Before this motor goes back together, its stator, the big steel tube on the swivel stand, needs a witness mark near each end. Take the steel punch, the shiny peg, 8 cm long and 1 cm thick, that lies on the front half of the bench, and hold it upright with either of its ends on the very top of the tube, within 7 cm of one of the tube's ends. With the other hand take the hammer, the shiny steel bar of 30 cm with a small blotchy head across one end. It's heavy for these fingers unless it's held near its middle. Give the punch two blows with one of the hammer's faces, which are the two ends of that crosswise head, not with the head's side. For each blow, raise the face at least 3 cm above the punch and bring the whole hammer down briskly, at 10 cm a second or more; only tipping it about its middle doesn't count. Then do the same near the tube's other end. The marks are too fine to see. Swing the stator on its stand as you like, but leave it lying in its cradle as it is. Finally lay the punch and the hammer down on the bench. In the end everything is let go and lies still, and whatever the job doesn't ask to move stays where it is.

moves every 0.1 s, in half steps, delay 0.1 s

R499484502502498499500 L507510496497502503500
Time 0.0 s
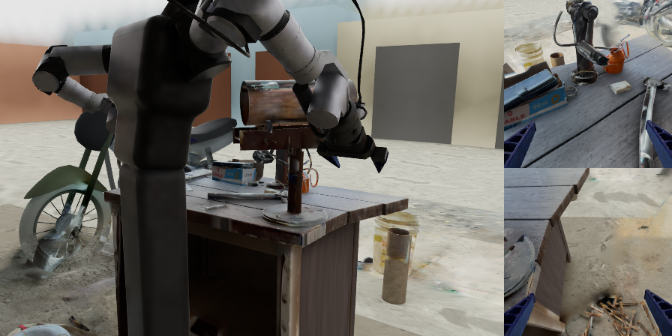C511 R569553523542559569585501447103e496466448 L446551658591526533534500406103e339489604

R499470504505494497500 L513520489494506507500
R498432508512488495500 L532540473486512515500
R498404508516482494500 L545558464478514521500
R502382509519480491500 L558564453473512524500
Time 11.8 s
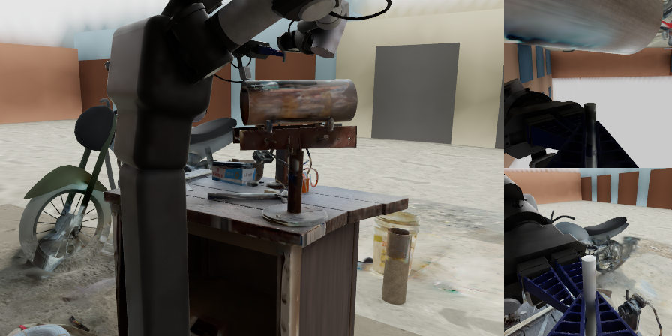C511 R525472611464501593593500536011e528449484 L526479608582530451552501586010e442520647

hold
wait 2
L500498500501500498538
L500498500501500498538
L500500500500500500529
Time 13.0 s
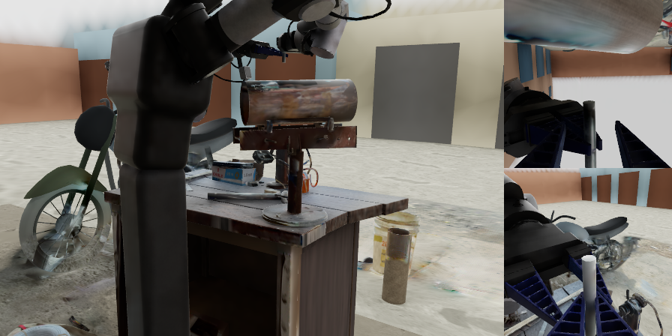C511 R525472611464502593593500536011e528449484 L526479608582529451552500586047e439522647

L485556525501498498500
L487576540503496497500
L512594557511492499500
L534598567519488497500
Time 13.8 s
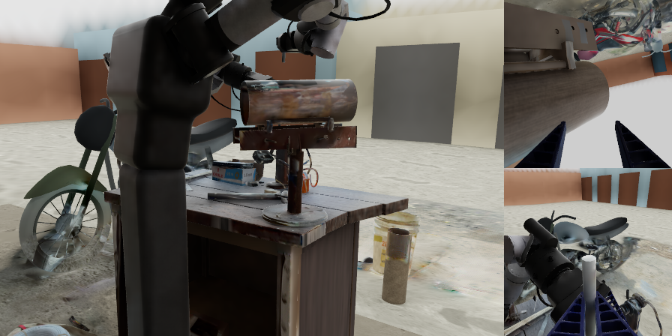C511 R524472609463501593593499537011e527450482 L533513627586540468543478587047e426533642

R463522451499490502490 L524616517542502520500
R458518447499488502490 L520616510542504522500
R455518444499488502490 L516608502544510522500
R455516444499488502490 L512606495543514524500
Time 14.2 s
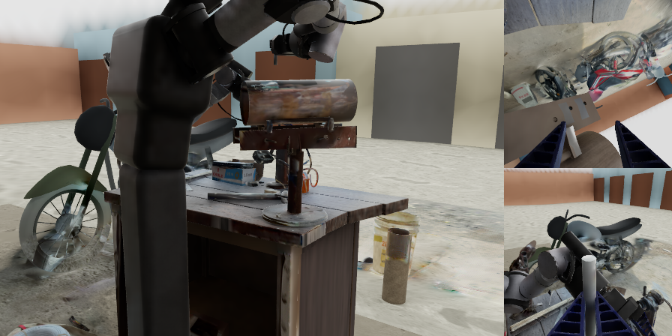C511 R515475598455501589589499545011e524453474 L538540631577561484550456574047e427533642

R456520449499490504490 L506602493543520524500
R459524452499490502490 L499600489543524524500
R469532463499492502490 L494592492542528522500
R480536476 L489586489539534523500
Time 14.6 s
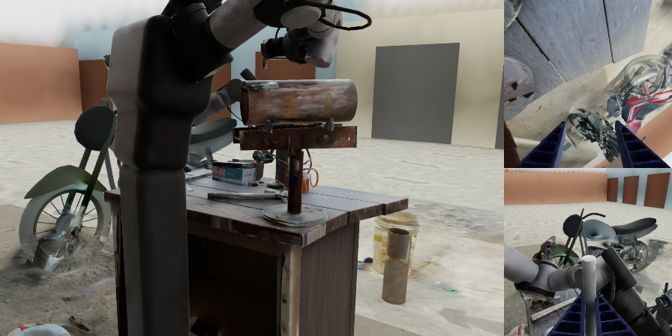C511 R507479588449500586586498551011e520455468 L538560630564576494569446548047e431530643

R489530487 L483576493537538522500
R495522495 L479568492534542519500
R497512497 L476560496530544518500
R497506497 L474554495528546518500
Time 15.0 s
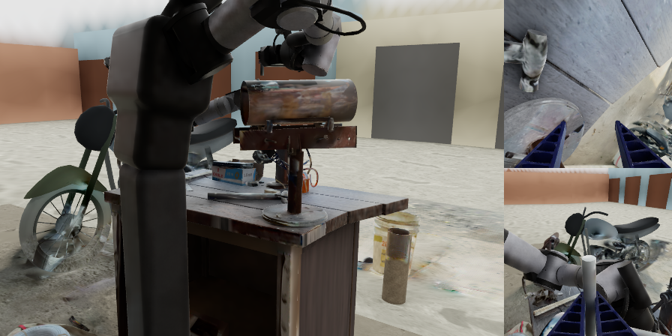C511 R506483587449500586586498551011e520456467 L534575628551586497586449510047e435527645

R496504499 L473544499524546517505
R498504499 L469538500523548516505
R498504499 L467530506521548516500
R498504499 L467528506519550515500
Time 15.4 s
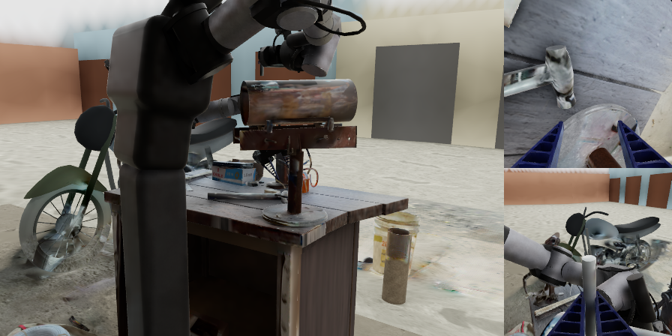C511 R506483587449500586586499551011e520456467 L528583627540592496587461470052e438523648

R498504499 L466522510517550513500
L464520509517550513500
L464516511517550515500e509488505
L464512511515550514500
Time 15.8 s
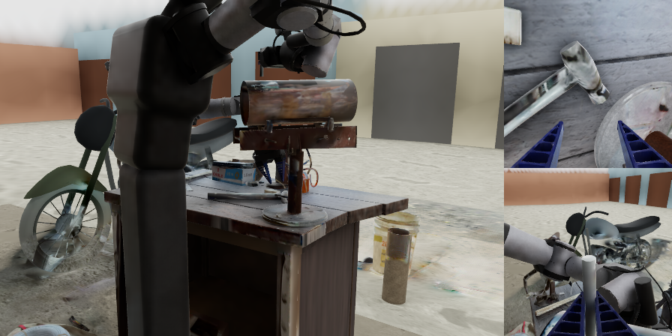C511 R506484587449500586586499551011e520456467 L520588629528596494571475434052e439519650

L464508511513550512505
L463508515515552512505
L462506517517552513505
L462502517517552513500
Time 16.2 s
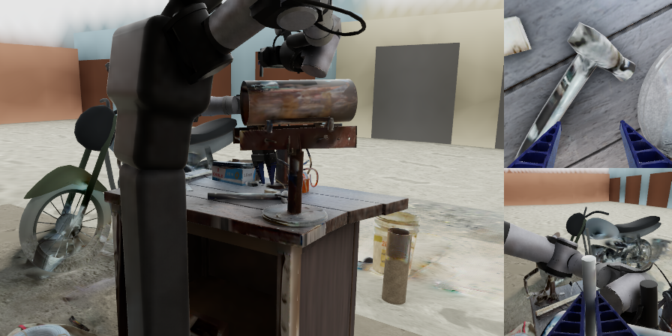C511 R506484587449500586586500551011e520456467 L514589630519598495546487412056e441516651

L462502517518554511500
L464500517518554511500
L467500514516544509500
L472498511513536506500
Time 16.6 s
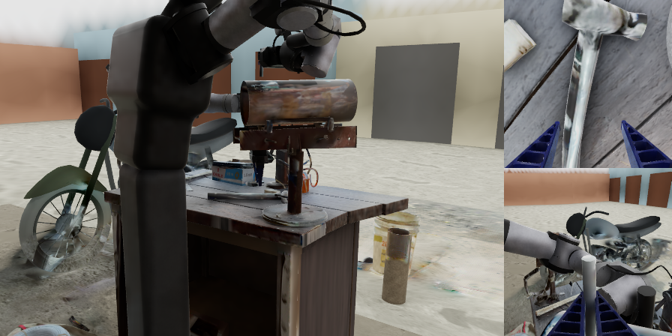C511 R506484587449500586586500551011e520456467 L505590634510599503506502400058e441513653

L481500509509526505500
L490498508507516504500
L495498505504508501500
hold
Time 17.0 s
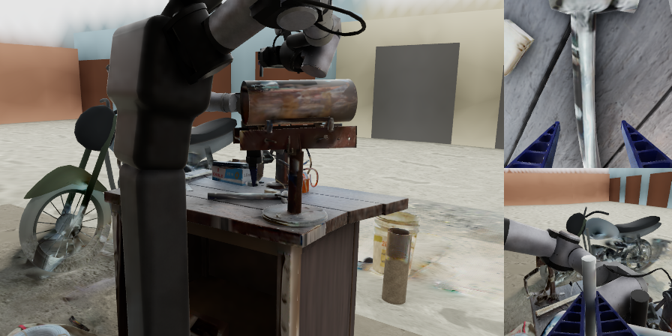C511 R506484587449500586586500551011e520456467 L503590635508599506492507401058e441512654

hold
hold
hold
L499520504
L499540504
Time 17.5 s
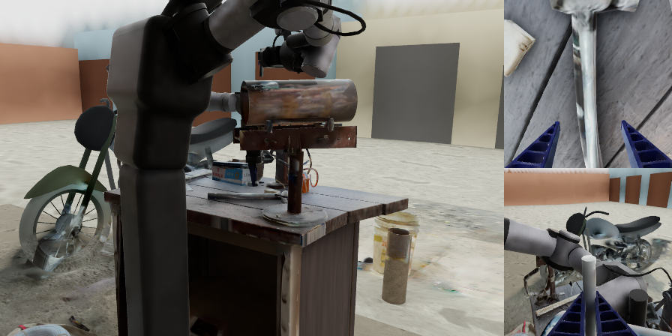C511 R506484587449500586586500551011e520456467 L503590635508599507492507401058e441512654

L493552502499502502496
L495552503
L495544503499502502495
L496536501
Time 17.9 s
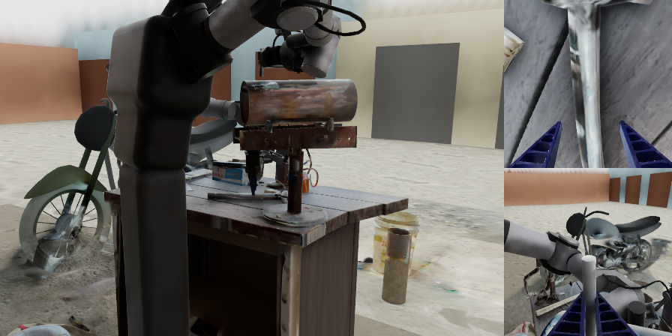C511 R506484587449500586586500551011e520456467 L502601636508599507490507401054e440515652

L498524501
L498516499
L501506498500502500460
L501502498500502500460
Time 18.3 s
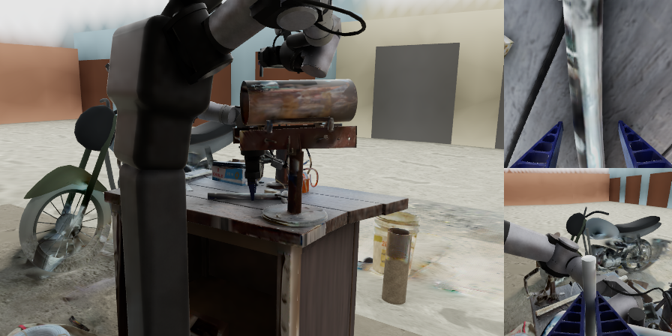C511 R506484587449500586586500551011e520456467 L502604637508599506489507401038e440517651

L500500500500500500461
L500500500500500500466
L500500500500500500466
L500500500500500500466
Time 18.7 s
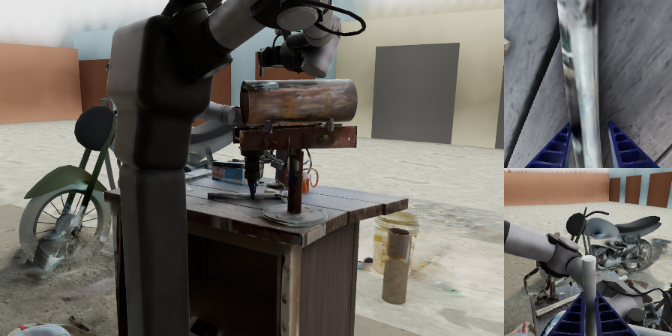C511 R506484587449500586586500551011e520456467 L502604636508599506489507401034e440516651

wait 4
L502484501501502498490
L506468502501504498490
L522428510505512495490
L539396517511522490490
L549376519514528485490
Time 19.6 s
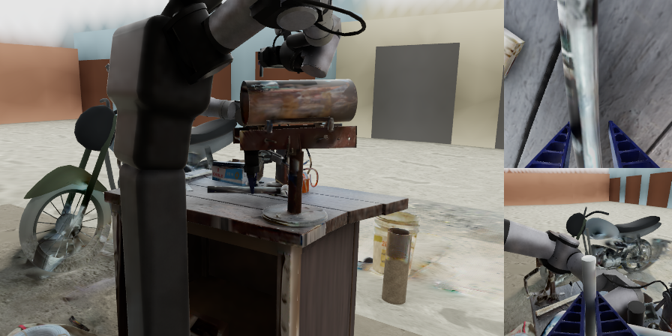C511 R506484587449500586586500551011e520456467 L503595638509599509483510402034e440513654

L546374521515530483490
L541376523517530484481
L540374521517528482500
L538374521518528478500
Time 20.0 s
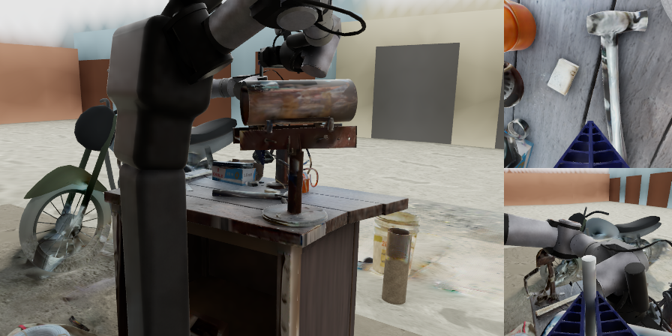C511 R506484587449500586586500551011e520456467 L513567643525595517462526411000e441501659

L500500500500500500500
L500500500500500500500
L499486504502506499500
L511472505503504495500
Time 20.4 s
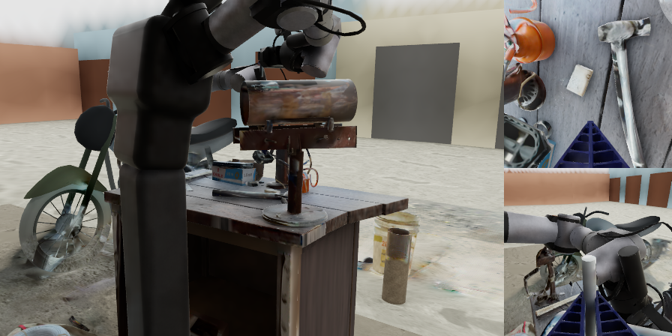C511 R506484587449500586586500551011e520456467 L515560644530594519459530414000e440497660

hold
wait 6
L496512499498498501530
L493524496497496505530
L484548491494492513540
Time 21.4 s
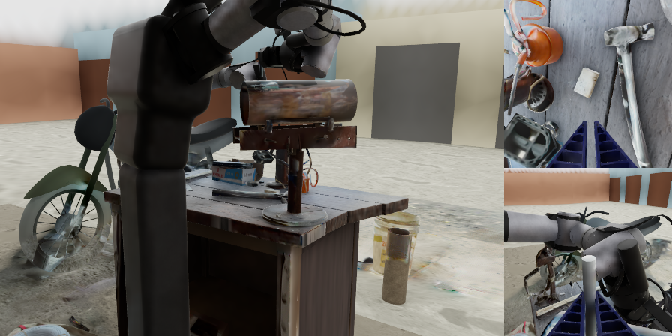C511 R506484587449500586586500551011e520456467 L514561644529594519459530414017e441497660

L478566490491490516534
L479558494492490514521
L481558495492490514507
L482562491492490514500
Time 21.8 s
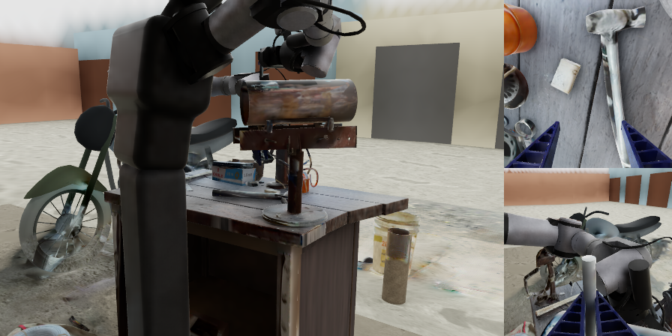C511 R506484587449500586586500551011e520456467 L511574642517597515462520410059e443502657

L479562492492490514500
L485544496495492511500
L488536497495494509500
L489532495495494509500
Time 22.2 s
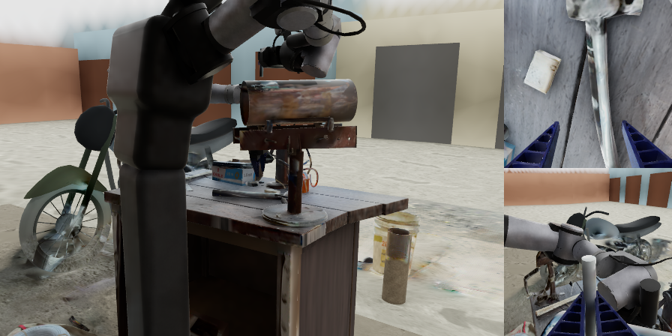C511 R506484587449500586586500551011e520456467 L508583641509599511465514407059e445505655

L488528497496494507500
L492522498497496505500
L492520498
L495516497499498504500
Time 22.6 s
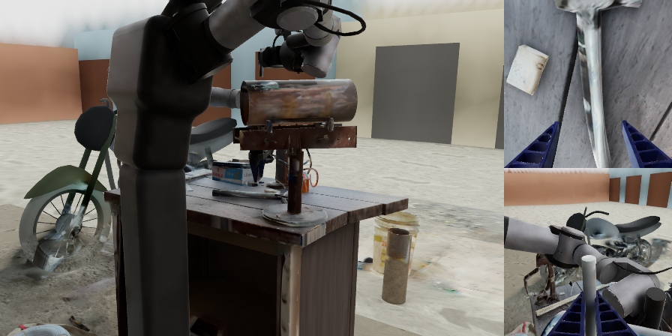C511 R506484587449500586586500551011e520456467 L506588640504600509468510406059e446507653

L496512499e504496499
L496510499e504494501
L499508504499498502500
L497510503
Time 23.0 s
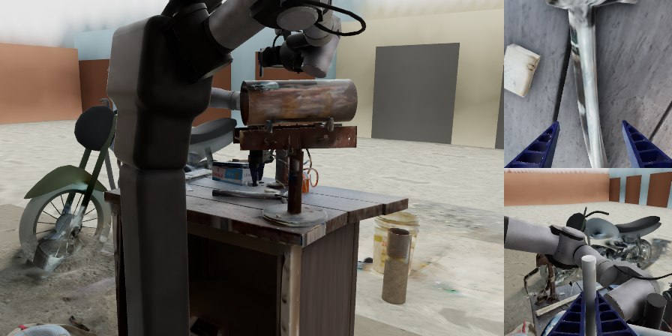C511 R506484587449500586586500551011e520456467 L505590639501600508468508406059e447507652

L498508499498496501500
L498508499
L498506499
hold
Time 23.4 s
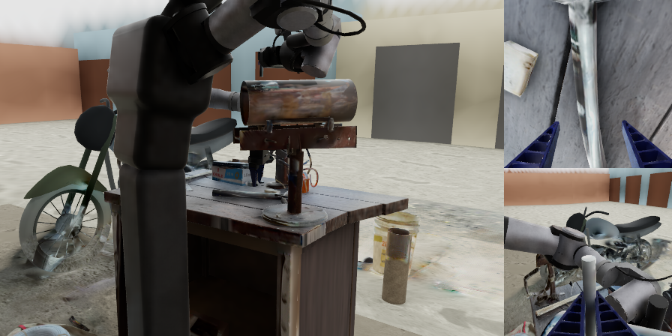C511 R506484587449500586586500551011e520456467 L505591639500600508469507405059e447508652

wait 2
L500520500
L499536502
L497544505501502502493
L497546505502502501493
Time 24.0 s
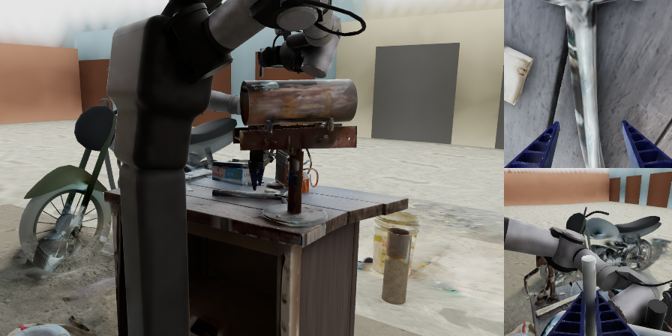C511 R506484587449500586586500551011e520456467 L505596639501600507469507405058e447510651

L497538505500500500493
L495532505
L499520504
L498514501
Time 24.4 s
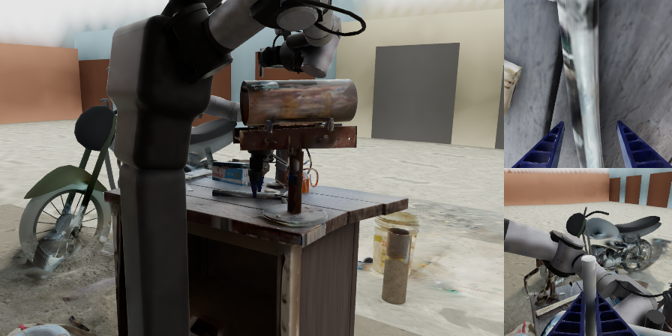C511 R506484587449500586586500551011e520456467 L505603640500600507468507405050e448513648

L499506502500500500460
L499504502500500500460
L499502502500500500464
L499502502500500500466
